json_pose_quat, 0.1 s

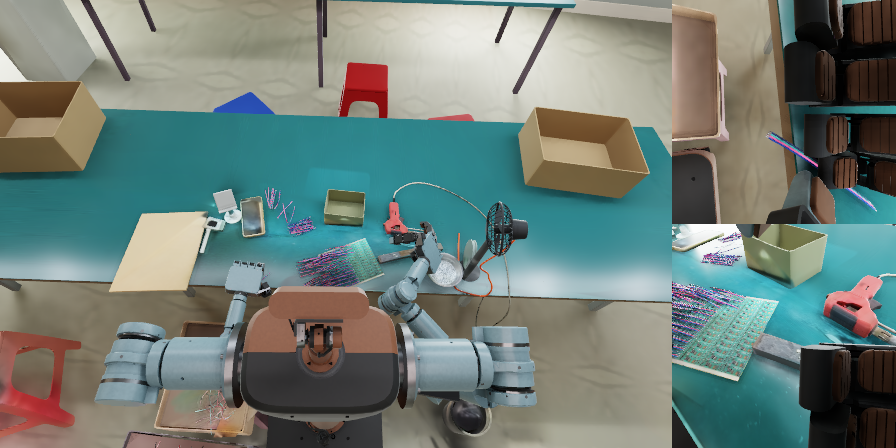R 468 -273 122, 31 75 -58, -46 65 61, 144, tips -79 -43 124, -125 -203 92, -100 -217 86, -14 -82 62, 5 -92 53. L 361 239 2, -3 3 -100, 96 29 -2, 0, tips -72 87 95, -66 99 98, -38 89 79, -12 82 62, 8 92 54. Camera -156 -18 1219, 53 -1 -85, 0 -100 2
{"right": {"position": [0.468, -0.273, 0.122], "rotation": [0.242, -0.153, 0.876, 0.388], "gripper": 0.144, "thumb": [-0.079, -0.043, 0.124], "index": [-0.125, -0.203, 0.092], "middle": [-0.100, -0.217, 0.086], "ring": [-0.014, -0.082, 0.062], "little": [0.005, -0.092, 0.053]}, "left": {"position": [0.361, 0.239, 0.002], "rotation": [0.022, -0.596, -0.803, -0.005], "gripper": 0.000, "thumb": [-0.072, 0.087, 0.095], "index": [-0.066, 0.099, 0.098], "middle": [-0.038, 0.089, 0.079], "ring": [-0.012, 0.082, 0.062], "little": [0.008, 0.092, 0.054]}}

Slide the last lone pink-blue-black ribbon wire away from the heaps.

{"right": {"position": [0.472, -0.274, 0.126], "rotation": [0.243, -0.153, 0.876, 0.387], "gripper": 0.145, "middle": [-0.101, -0.217, 0.086], "ring": [-0.014, -0.081, 0.062]}, "left": {"position": [0.360, 0.240, 0.001], "rotation": [0.026, -0.596, -0.803, -0.004], "ring": [-0.012, 0.083, 0.062]}}
